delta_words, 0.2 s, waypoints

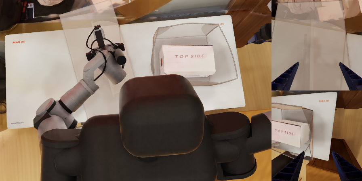R 460 979 349, -30 95 8, 95 28 17, 67. L -144 1187 393, -18 80 58, 96 0 29, 102. Camera 1239, 0 99 16, 100 0 0

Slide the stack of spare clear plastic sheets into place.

R right 1 tipaway 0 open 1 L right 25 down 5 away 45 tipleft 1 close 1
